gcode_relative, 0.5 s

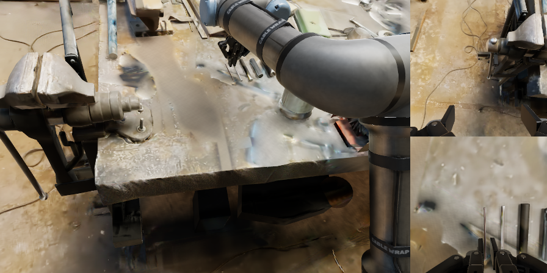R 779 -414 49, -1 0 -100, 0 -100 0, 13. L 375 366 369, 46 -3 -89, 1 -100 3, 87. Camera 76 0 699, 52 -28 -81, -29 -95 14

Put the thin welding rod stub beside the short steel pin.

T1 G91 G1 X-4.7 Y-7.8 Z14.9 A0.0 B0.0 C0.0 S53.1
T2 G91 G1 X0.0 Y0.0 Z0.0 A0.0 B0.0 C0.0 S87.4
